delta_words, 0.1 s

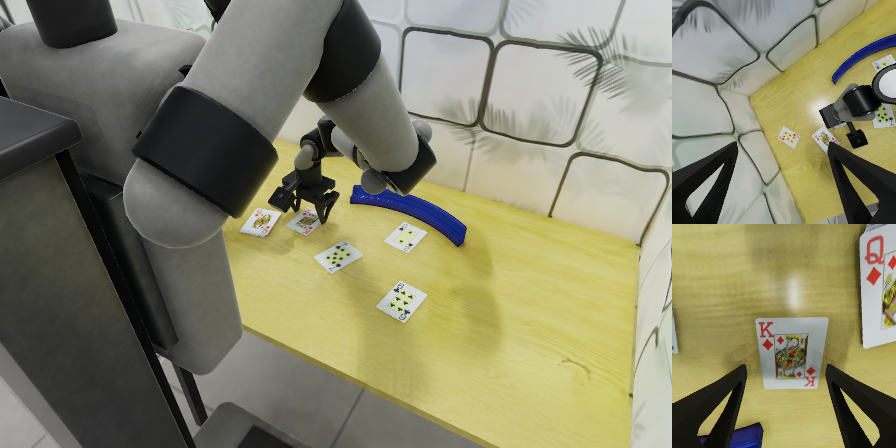R -61 621 809, 0 100 1, -82 -1 58, 75. L -154 242 843, 29 80 52, 48 35 -80, 89. Camera 644, 0 63 78, 100 0 0

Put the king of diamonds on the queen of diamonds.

R left 1 down 5 tipaway 0 open 1 L down 2 near 2
